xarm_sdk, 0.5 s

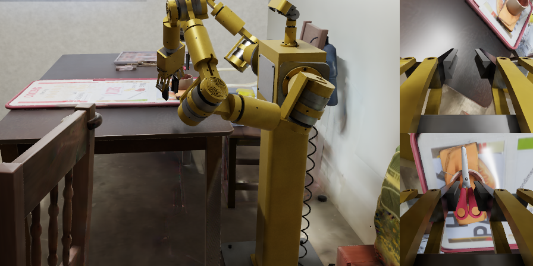R 338 -240 131, 2 15 -99, 99 -11 0, 24. L 412 168 127, 1 -62 -79, -77 -51 39, 31. Camera 467 1715 542, -10 -93 -34, -99 10 0
right.set_servo_cartesian([337.8, -240.2, 130.9, 180.0, -8.5, 83.8])
right.set_gripper_position(225)
left.set_servo_cartesian([411.7, 167.8, 127.2, 153.5, -28.4, -43.0])
left.set_gripper_position(285)

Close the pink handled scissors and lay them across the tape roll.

right.set_servo_cartesian([337.4, -241.5, 111.7, 180.0, -8.4, 83.7])
right.set_gripper_position(32)
left.set_servo_cartesian([411.8, 167.6, 127.3, 153.4, -28.5, -42.9])
left.set_gripper_position(301)
